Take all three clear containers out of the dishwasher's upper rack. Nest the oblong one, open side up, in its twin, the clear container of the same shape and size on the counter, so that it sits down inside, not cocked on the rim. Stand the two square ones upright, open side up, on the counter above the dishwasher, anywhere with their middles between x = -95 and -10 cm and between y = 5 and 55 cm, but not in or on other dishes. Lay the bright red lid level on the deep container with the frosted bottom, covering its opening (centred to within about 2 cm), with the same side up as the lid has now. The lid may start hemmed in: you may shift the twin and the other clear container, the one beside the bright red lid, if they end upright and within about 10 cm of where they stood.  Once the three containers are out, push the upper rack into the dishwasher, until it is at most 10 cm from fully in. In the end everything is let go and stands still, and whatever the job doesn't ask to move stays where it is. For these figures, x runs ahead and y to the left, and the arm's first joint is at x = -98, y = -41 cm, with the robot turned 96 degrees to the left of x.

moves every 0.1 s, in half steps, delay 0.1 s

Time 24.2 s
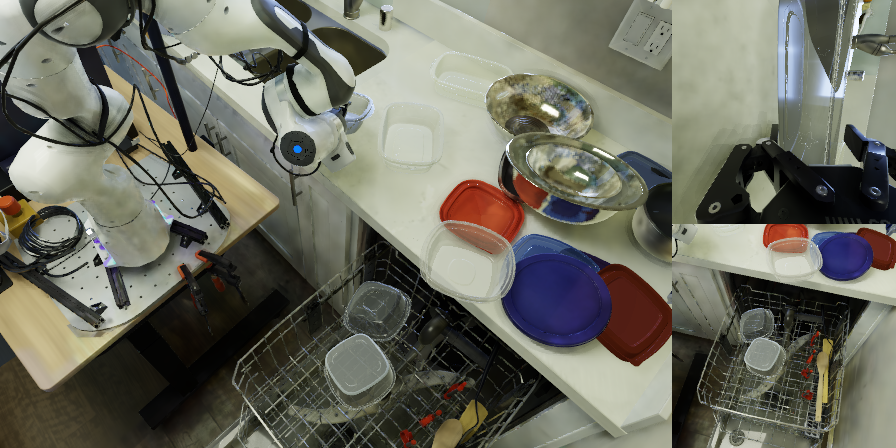C554 R503690468527553581517415550075e413565400

R479486435
R473468429
R472440443492498502500
R472418454485498505500
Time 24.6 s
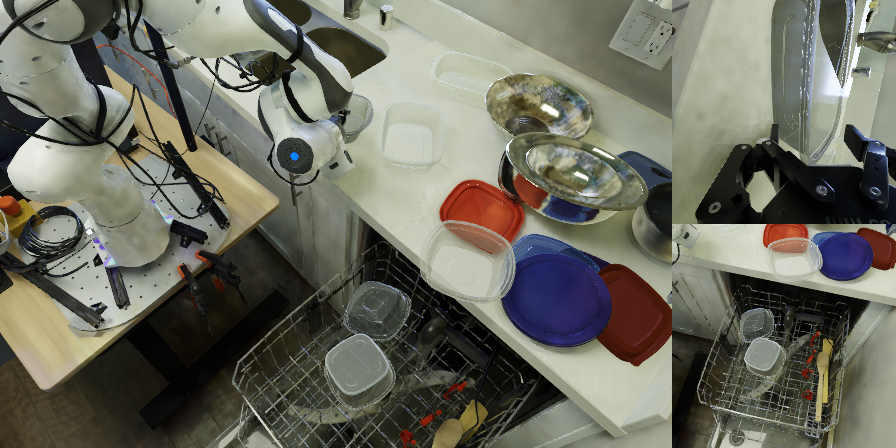C554 R502689460527555579518416552075e409564400

R471406475473498509475
R470400488462498512475
R462414500450500516478
R458430507443502517487
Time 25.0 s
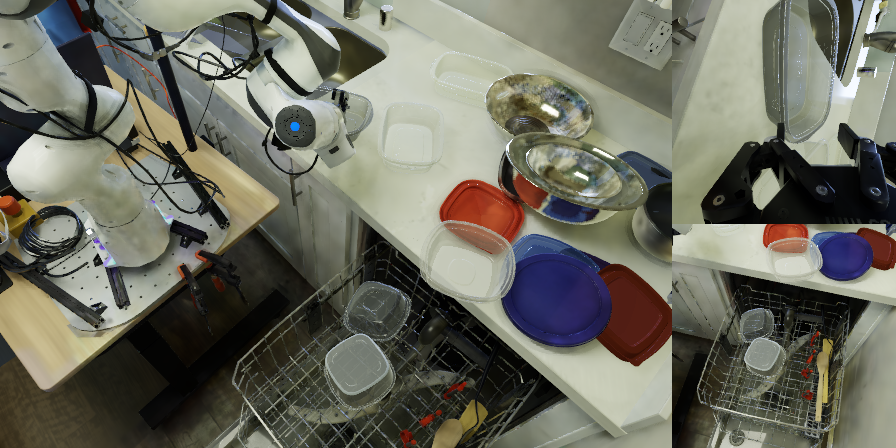C554 R500676455522568570523427564054e393560406

R452460513437504518500
R450484516435504519500
R450502516437504518500
R456510515442504518500
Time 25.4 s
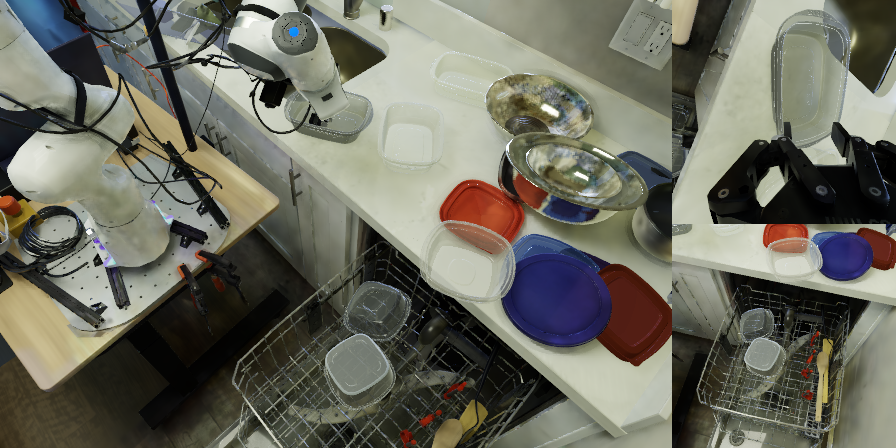C554 R493672458515587546530451582050e381560413

R468510511451504515500
R475506510458504514500
R483500508468502513500
R489496507477500511500
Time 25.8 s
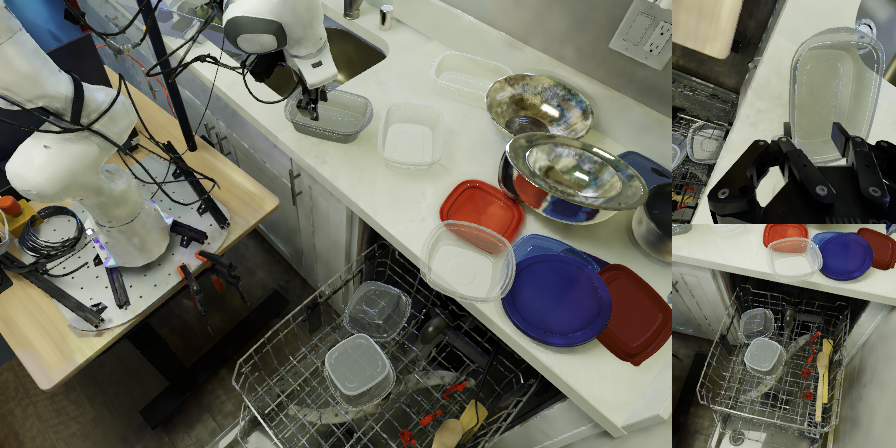C554 R487675460509597521535477591050e377561418

R496492507486498508500
R501490506494498506500
R504490505497498505500
R504488505
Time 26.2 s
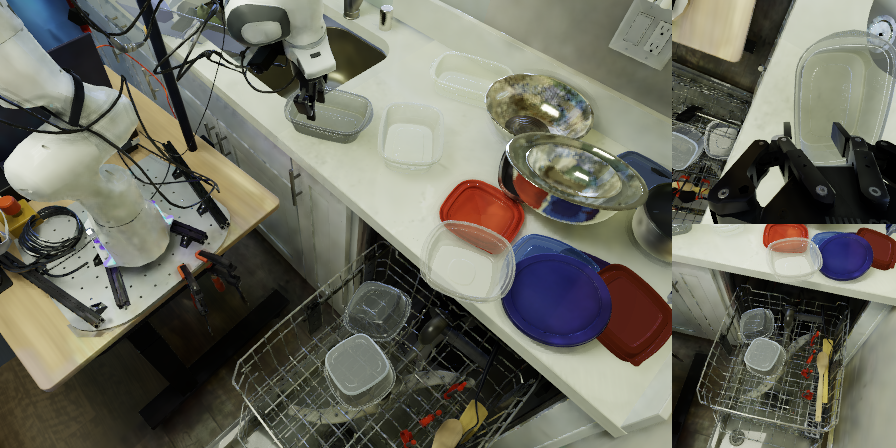C554 R486676460507599513537486592050e378561419

R503488507500496504500
R501488510501494503500
R504490509
R503496507
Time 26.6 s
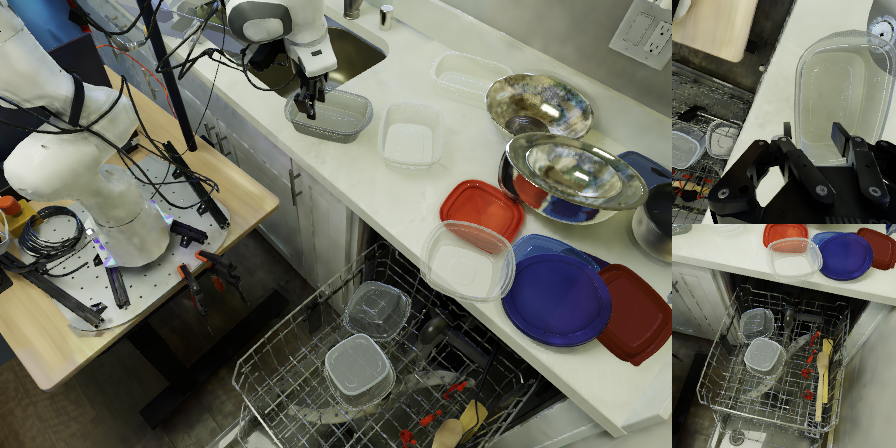C554 R486674460506599512537486592050e378561419

R501500503
R499502502
hold
hold
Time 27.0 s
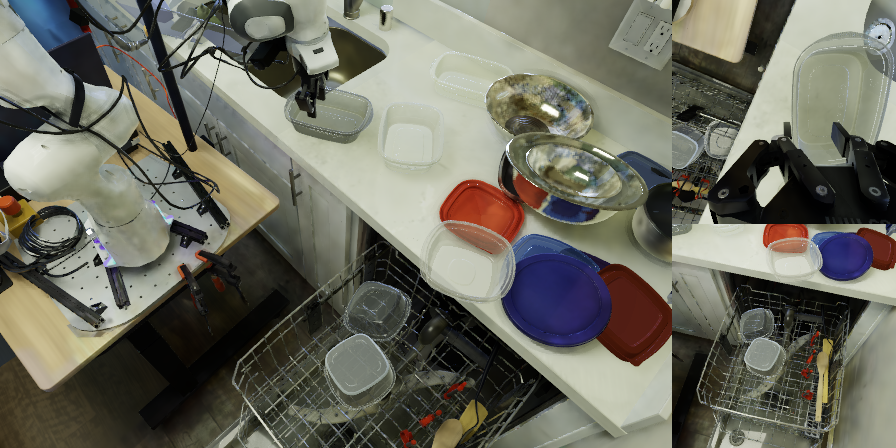C554 R486674461505599513536486592050e378561419

hold
hold
hold
R503520495
